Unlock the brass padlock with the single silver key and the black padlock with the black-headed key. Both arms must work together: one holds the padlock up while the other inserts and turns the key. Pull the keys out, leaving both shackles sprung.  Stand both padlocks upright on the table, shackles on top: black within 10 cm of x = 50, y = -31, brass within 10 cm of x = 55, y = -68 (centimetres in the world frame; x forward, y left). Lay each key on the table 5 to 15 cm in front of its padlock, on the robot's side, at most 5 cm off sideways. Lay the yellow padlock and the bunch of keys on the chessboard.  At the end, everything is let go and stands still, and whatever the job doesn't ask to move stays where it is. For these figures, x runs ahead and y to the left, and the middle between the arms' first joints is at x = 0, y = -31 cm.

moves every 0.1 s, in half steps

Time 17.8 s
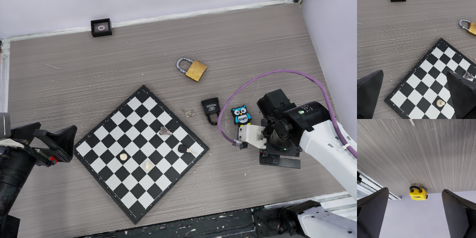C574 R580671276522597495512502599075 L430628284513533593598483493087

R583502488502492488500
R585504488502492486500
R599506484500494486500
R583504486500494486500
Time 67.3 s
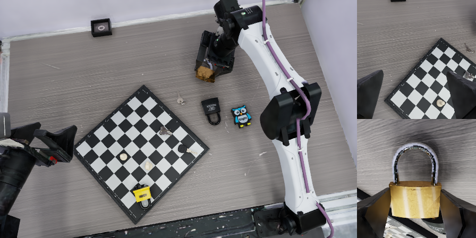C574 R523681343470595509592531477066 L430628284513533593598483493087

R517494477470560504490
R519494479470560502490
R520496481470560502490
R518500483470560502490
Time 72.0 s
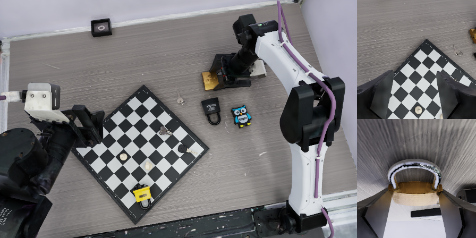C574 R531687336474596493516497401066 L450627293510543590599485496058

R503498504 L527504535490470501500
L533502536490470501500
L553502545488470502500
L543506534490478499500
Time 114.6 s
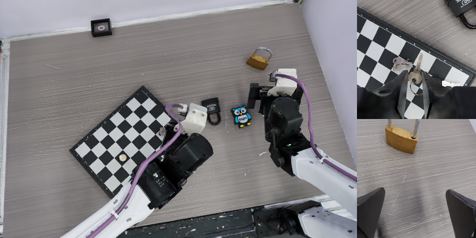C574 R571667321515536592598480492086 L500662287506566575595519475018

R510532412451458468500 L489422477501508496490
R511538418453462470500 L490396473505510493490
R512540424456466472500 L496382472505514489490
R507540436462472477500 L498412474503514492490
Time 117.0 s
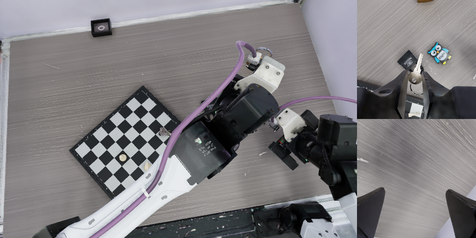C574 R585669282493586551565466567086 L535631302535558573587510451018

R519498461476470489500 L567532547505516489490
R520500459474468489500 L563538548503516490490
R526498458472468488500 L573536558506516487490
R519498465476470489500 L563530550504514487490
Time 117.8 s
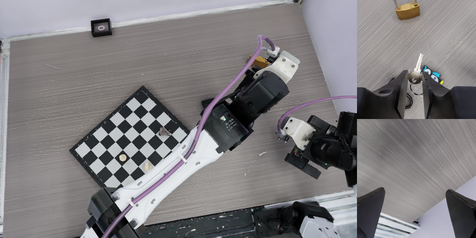C574 R595669276495595532548474584086 L551645314545556570582507443018

R525498488477468491500 L552552543504516487490
R526498496475466491500 L550556539505516489490
R535498503470466490500 L557556545508518485490
R530500500474472489500 L547544536506516487490
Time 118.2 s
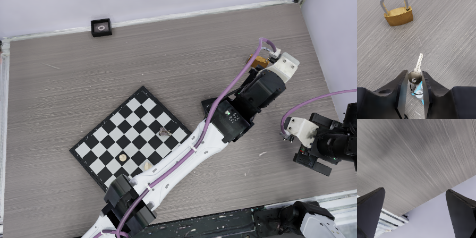C574 R600668278496597523537480591086 L557655318549554568579505439018

R529498502474472489500 L541558533506516487490
R527498504474472487500 L539558531506518487490
R532498510470470486500 L543564534508518483490
R527500506474474487500 L536558529506516487490
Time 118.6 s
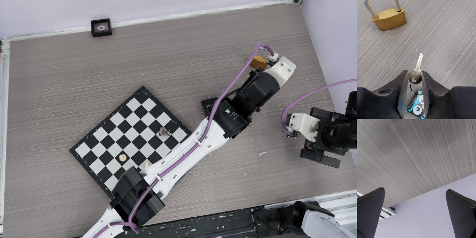C574 R604668282499599514527486595086 L561665322554552566576504435018

R525500505474474487500 L530568524504516487490
R521498503474476489500 L525558519506516487490
R519498507472476490500 L525542517508516485490
R517498506475478491500 L520544515508514487490
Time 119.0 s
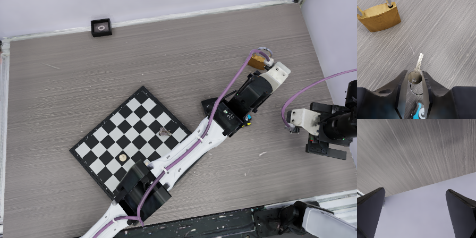C574 R608669286503600508518492598086 L564672324558549565574502432018

R514500498475480491500 L518550512505514491490
R507498491479484495500 L511550507501512494490
R500498486481486497500 L508554503499510496490
R496498482486488498500 L505546503499508496490
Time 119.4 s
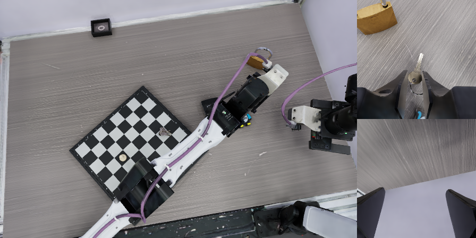C574 R610669288506600504514495599086 L565676324561547564572502431018

R493498481486490500500 L505542503501508496490
R493500481486490500500 L502548502499508496490
R493500481486492500500 L500554502500508498490
R494500483488492500500 L500556502498508498490
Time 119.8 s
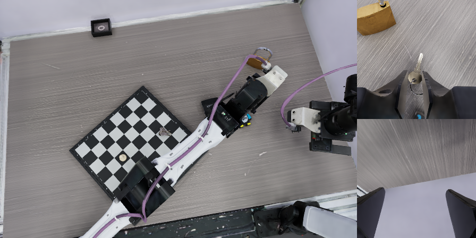C574 R610668287506600501512498599086 L565678325562546564572501430018

R496500488492496499500 L500550502498506498490
R499500492 L500544500498506498490
L500536500498506498490
L500530500500506498490
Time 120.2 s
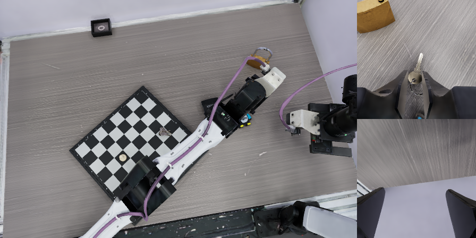C574 R609668285506600498510501599086 L565680325562546564571501430018

L500530500498506498490
L500530500498506498490
L498528500498506500490
L498522500
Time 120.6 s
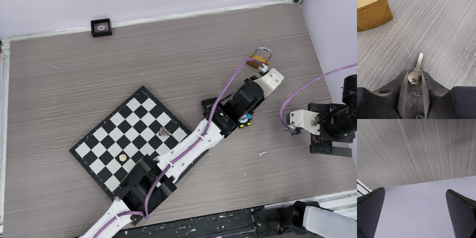C574 R609668285506600498510501599086 L565683325563546562570501429018

L500512500
hold
L504494497
L502492498
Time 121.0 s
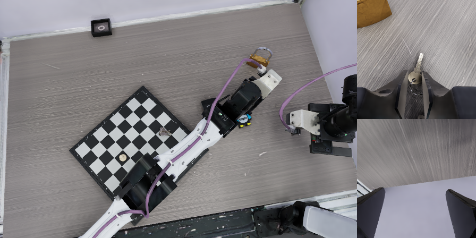C574 R609668285506600498510501599086 L565684325563547562569501428018

L502494498
L502494498
L502492498
L502492498
L502492500
L502492500
L502492500
L502492500500500498527
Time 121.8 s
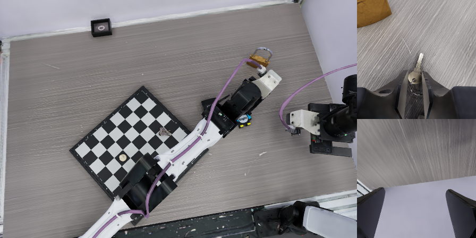C574 R609668285506600498510501599086 L565685325564547562569501428019

L500492500500500498527
L500492500500500498525
L502494500
L502494500
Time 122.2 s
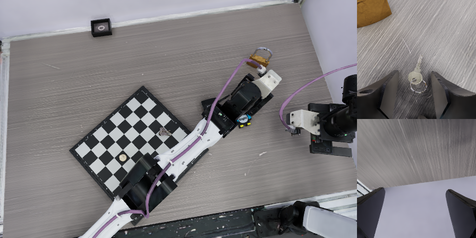C574 R609668285506600498510501599086 L565685325564547561569500428044

L502494500
L500494500
L500494500
L502494500
L500494500
L500494500
L500494500
L500494500
L500496500
L500494500
L500492500
L500492502
L502490502
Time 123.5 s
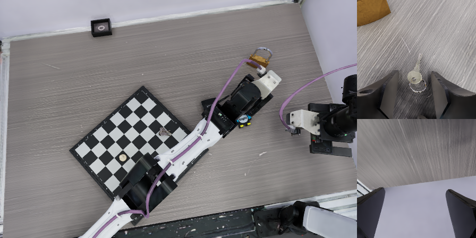C574 R609668285506600498510501599086 L565685325564547561569500428044

L500492502
L500492502
L491470493
L482450486
L469434482494486501500
L464420485492472499500
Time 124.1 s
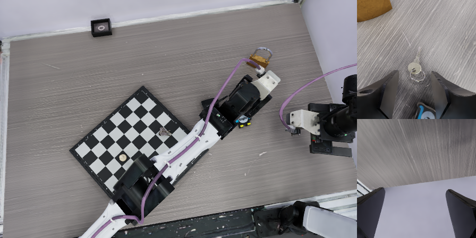C574 R609668285506600498510501599086 L562680322563548561570499429044

L458430488486458502500
L447456483481450507500
L440486478477444511538
L437504470476442514538
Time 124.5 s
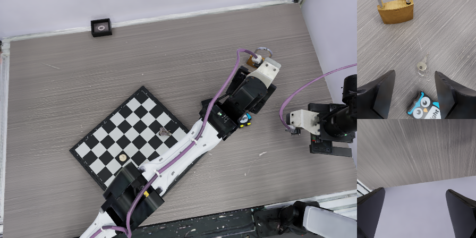C574 R609668285506600498510501599086 L557668322550550570583495445067

L431506469478440513528
L423500472482438513500
L418492475488436512500
L414490476492434513500
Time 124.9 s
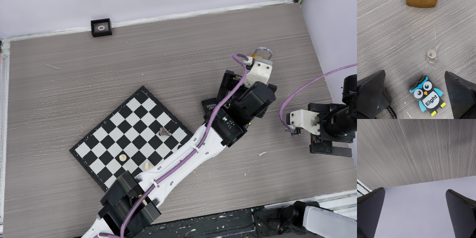C574 R609668285506600498510501599086 L549665319530557577595493468082

L410498474496434515500
L407506473498434516500
L407514473502438516500
L412516476504444516500
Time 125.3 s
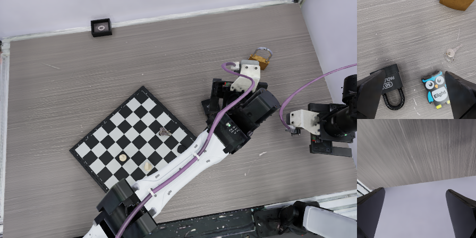C574 R609668285506600498510501599086 L539663316507558581600496494082

L420516479506452515500
L439510484506464515500
L450514487508470515500
L458516488508474515500
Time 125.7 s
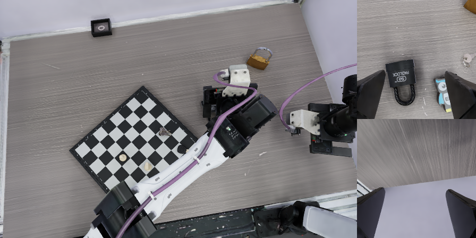C574 R609668285506600498510501599086 L533664314494556583600497509082

L460520487508474515500
L462520487508476513500
L462524487508476515500
L462530487506478515500
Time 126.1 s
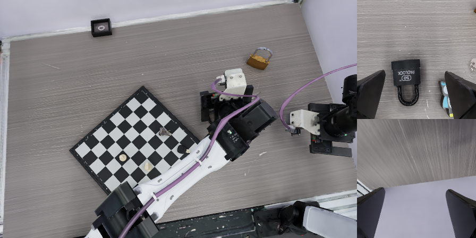C574 R609668285506600498510501599086 L530665313486553584598497518082

L466524489506480515500
L470522490504484516500
L472522490502488516500
L474524489501492518500
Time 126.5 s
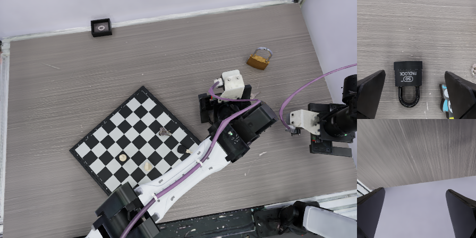C574 R609668285506600498510501599086 L529665313483550585597496522082

L476526489499492518500
L479524491498494516500
L479520491500494516500
L483520492500494514500
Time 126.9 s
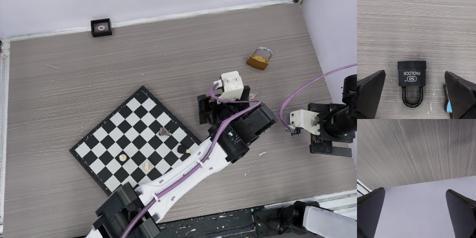C574 R609668285506600498510501599086 L528666313480550585597498524082

L487520494500496512500
L489520495497498510500
L494520499497500506500
L496520501
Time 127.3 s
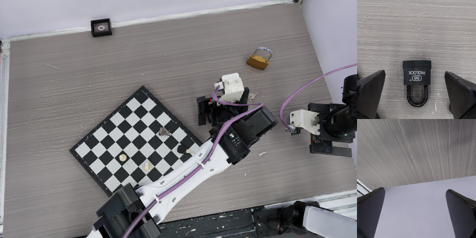C574 R609668285506600498510501599086 L527665312477548585597501525082

L500520500
L500518500
L500516502
L500508502
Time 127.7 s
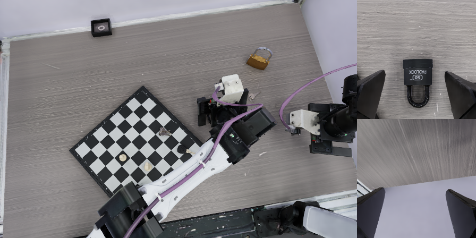C574 R609668285506600498510501599086 L526668312477549584597503525082

hold
hold
hold
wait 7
L504524501500500498486
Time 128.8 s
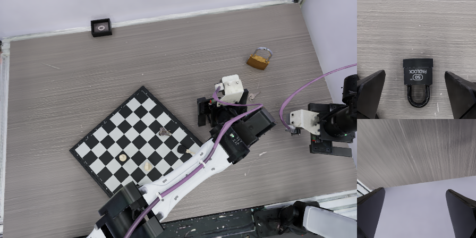C574 R609668285506600498510501599086 L527668312477549584597504525080

L505546503500500498486
L506562503502500498489
L505566503
L506562503
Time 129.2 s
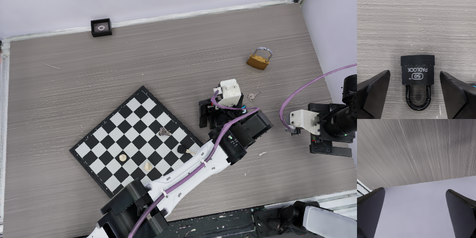C574 R609668285506600498510501599086 L526675312477549584597504525068

L507546507
L507534507
L507530505
L505530503
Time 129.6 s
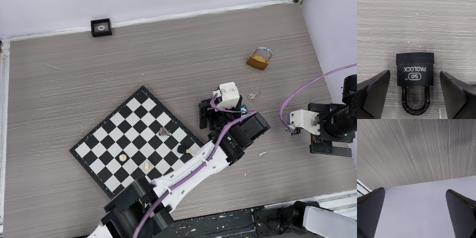C574 R609668285506600498510501599086 L527679312477549584597502525068

L502526502
L500528500
L500528500
L500530500
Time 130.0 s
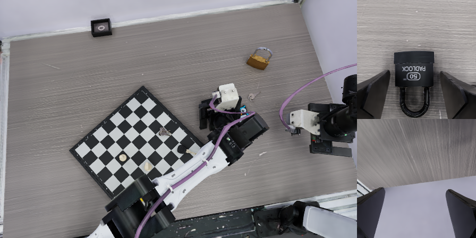C574 R609668285506600498510501599086 L527682312478549585597502525068

L500528500
L500522500
L500516500
L500514500
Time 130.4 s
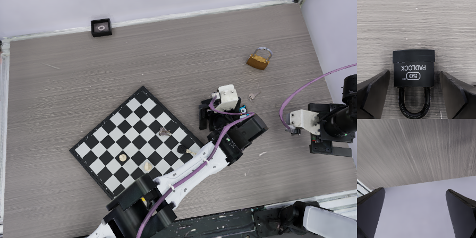C574 R609668285506600498510501599086 L527683312477549584597502525068

L500512500
L500512500
L500512498
L500510498
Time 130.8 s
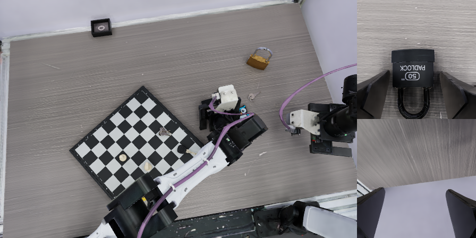C574 R609668285506600498510501599086 L528684312477549584597502525068

L498506498
hold
hold
hold
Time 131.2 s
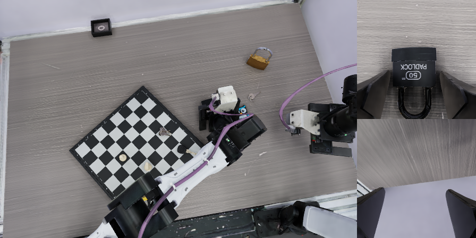C574 R609668285506600498510501599086 L527685312477549584597503525068

hold
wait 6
L502496500500500500460
L500498500500500500460
L500498500500500500460
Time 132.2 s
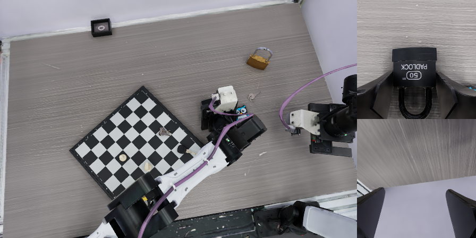C574 R609668285506600498510501599086 L527685312477549584597503525054

L500498500500500500460
L500498500500500500460
L500498500500500500460
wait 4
L500490500500512500490
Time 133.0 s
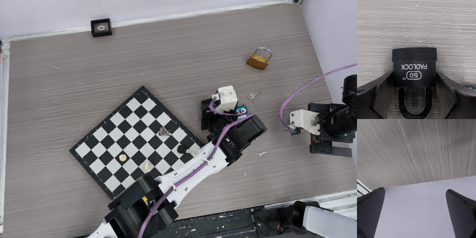C574 R609668285506600498510501599086 L527685312477549584597503524054

L498482500500524500490
L498480500500538500490
L500480500498548500490
L503480508500554500490
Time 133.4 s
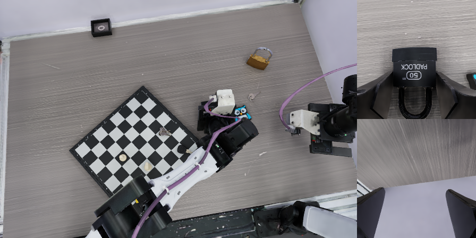C574 R609668285506600498510501599086 L526685310490549586599504510054

L508478511500558498490
L512478512502562498490
L514478510501562496490
L515480508501564496490
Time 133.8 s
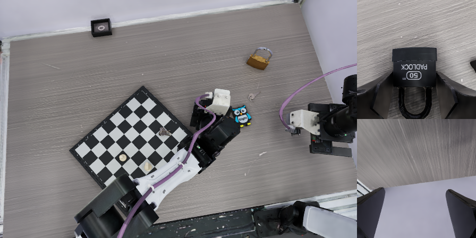C574 R609668285506600498510501599086 L525685311511551585599504485054

L517480508503564494490
L519480503503566494490
L520482499503566494490
L520488497501556496490
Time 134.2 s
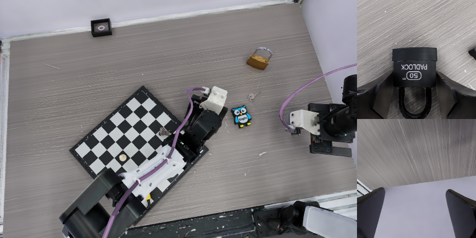C574 R609668285506600498510501599086 L524685312532551580592503461054

L519494493501546496490
L519498491501536496490
L516496488501526496490
L514496488499520496490
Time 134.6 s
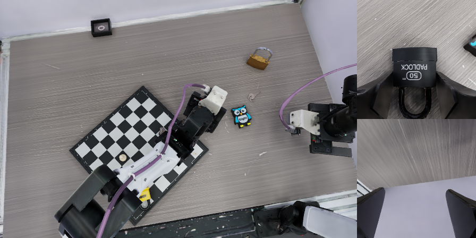C574 R609668285506600498510501599086 L525685313542551575586503449054

L512496488499514496490
L510496488499512496490
L509498489497510496490
L509498491497508496490
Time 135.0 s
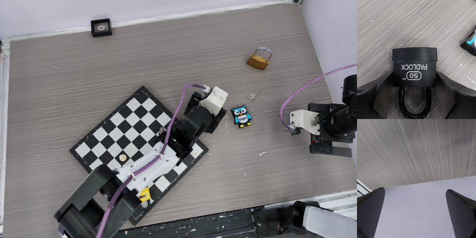C574 R609668285506600498510501599086 L526685312545550574584502446054

L507498491497506496490
L505498493
L501498496
hold
